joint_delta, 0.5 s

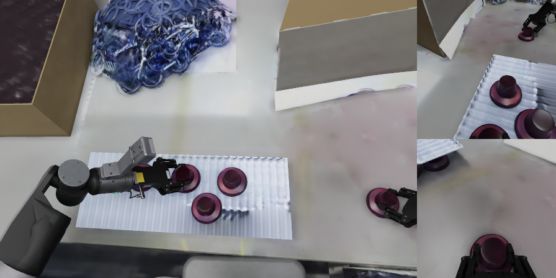R joints -41 56 18 -91 30 -4 52, 322 -358 37, 49 61 -62, 78 -63 0, 41. L joints 6 54 13 -108 -21 19 -53, 363 151 99, 26 -74 -61, -94 -33 0, 41. Camera 124 -2 860, 40 11 -91, 4 -99 -10

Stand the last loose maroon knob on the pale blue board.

R449505580447518546518459 L497497507508503495498530
